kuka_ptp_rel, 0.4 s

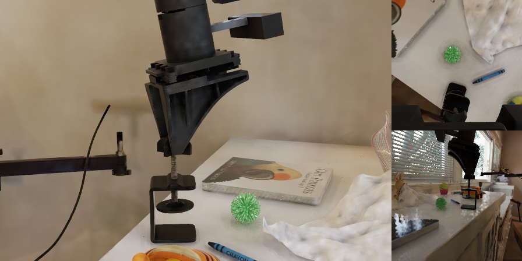R joints 14 118 112 -72 -1 -6, 389 96 121, 18 7 -98, 35 -94 0, 35. Camera 421 -465 253, 0 98 -21, 100 0 0

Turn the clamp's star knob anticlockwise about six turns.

PTP_REL {A1 -0.10, A2 0.21, A3 0.47, A4 -3.02, A5 -6.23, A6 -32.14}
GRIP(35.3)
